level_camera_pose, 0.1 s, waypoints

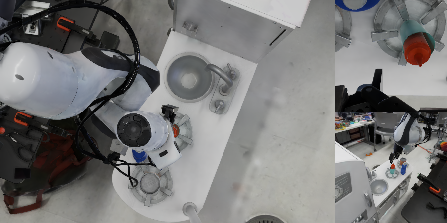R 9 1160 51, 21 98 3, 26 -9 96, 87. Camera 1311, 0 100 10, 100 0 0
R502790263521598503526491596087

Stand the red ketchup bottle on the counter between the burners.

R500789264523597502525492597087
